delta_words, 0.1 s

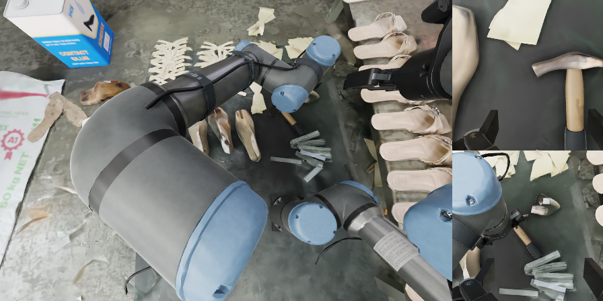R 310 341 230, 3 89 46, 100 0 -6, 88. L 222 651 326, -3 100 -1, 86 3 51, 87. Camera 751, -2 97 23, 100 2 0

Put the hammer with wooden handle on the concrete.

R tipaway 0 L right 37 down 38 away 30 tipaway 1 ccw 4 tipright 1
